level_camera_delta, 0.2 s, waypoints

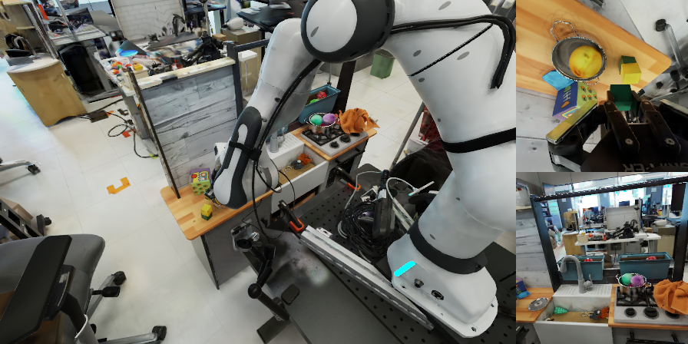R -170 669 576, -44 88 18, -42 -3 -91, 30. Camera 781, 0 70 72, 100 1 0

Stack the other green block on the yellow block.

R482503481503499502470
